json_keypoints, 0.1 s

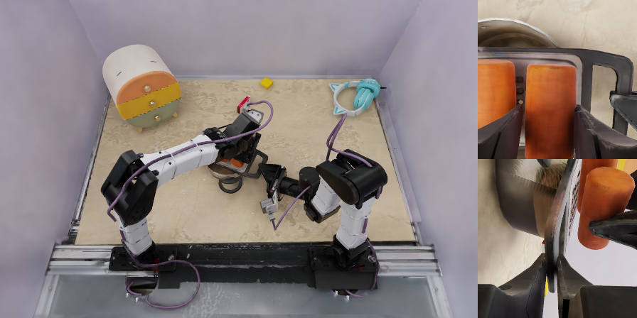R 285 -61 79, 40 89 -22, 9 20 98, 9. L 322 3 121, 56 -25 -79, -41 -91 -1, 44. Camera -161 18 974, 47 0 -88, 0 -100 0
{"right": {"points": [236.3, -168.1, 104.4, 283.3, -64.3, 64.3, 285.9, -58.5, 92.8]}, "left": {"points": [255.2, 32.8, 215.6, 309.1, -26.1, 120.6, 335.4, 31.8, 120.9]}}

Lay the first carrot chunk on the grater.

{"right": {"points": [236.2, -168.2, 104.4, 283.8, -63.5, 68.8, 285.6, -59.5, 88.3]}, "left": {"points": [256.9, 30.4, 204.3, 318.4, -7.5, 107.9, 326.7, 10.7, 108.2]}}
